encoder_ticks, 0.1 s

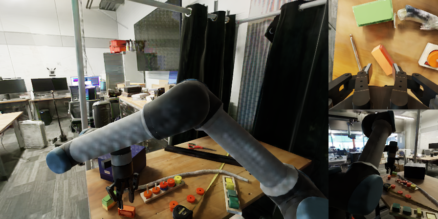R joints -330 -139 -66 109 -98 -153, 528 186 65, -15 7 -99, 3 -100 -8, 38. Camera 54 429 552, 70 -67 -25, -70 -71 -2
-1711,472,1299,3285,934,308,38

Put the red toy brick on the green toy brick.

-1765,447,1340,3247,816,650,77
